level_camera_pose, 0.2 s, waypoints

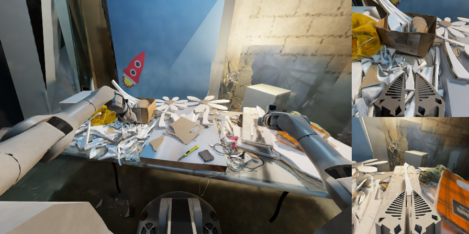R 614 462 729, 42 49 76, 90 -10 -43, 17. L -319 500 753, -9 79 60, 99 1 13, 32. Base. Camera 601, 0 51 86, 100 0 0
R653616432542549576590490457017 L420625438491579560599501513032 B500500500

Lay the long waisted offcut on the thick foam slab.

R654618432541549577590491458014 L419627439492579560599501512034 B499500500
